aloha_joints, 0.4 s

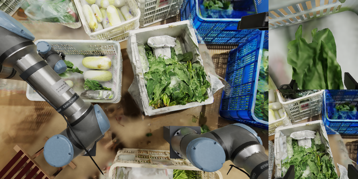R joints -72 -54 -112 -77 83 15, 382 -324 792, 47 2 -88, 2 -100 -1, 87. L joints -49 -154 -107 -5 97 -36, 497 573 90, -1 16 -99, 97 -22 -5, 78. Camera 150 -14 1129, 16 2 -99, 2 -100 -1
[-0.852, -2.680, -1.859, -0.085, 1.697, -0.626, 0.89, -1.251, -0.951, -1.948, -1.336, 1.440, 0.267, 1.00]

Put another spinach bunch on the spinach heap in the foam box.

[-0.852, -2.425, -1.954, -0.241, 1.698, -0.627, 0.88, -1.251, -0.951, -1.948, -1.336, 1.440, 0.267, 1.00]
